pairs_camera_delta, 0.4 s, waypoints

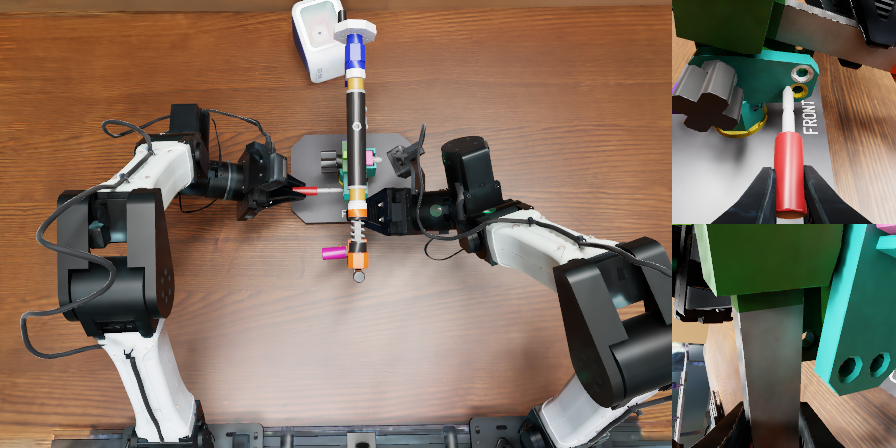R 34 -13 855, -91 5 41, 41 2 91, 24. L -60 -52 889, 91 10 40, 3 95 -31, 14. Camera 896, 0 -31 -95

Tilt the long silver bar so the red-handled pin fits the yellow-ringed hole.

R: position x=+0 y=+0 z=+0 grip=-24 | L: position x=+5 y=+5 z=+0 rotation rx=-1.3 ry=+0.1 rz=+0.2 grip=-14
